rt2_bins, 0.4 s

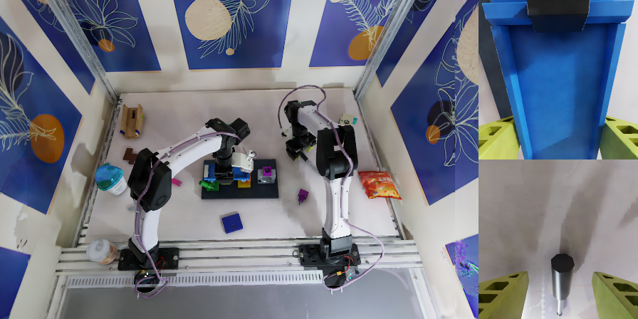R 395 -267 20, -11 -21 -97, 55 -83 12, 53. L 282 41 91, -1 0 -100, -100 2 1, 60. Camera -169 -15 949, 51 1 -86, -2 -100 -2

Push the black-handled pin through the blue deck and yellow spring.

0 127 128 128 128 129 127 111 128 128 128 128 128 128 202
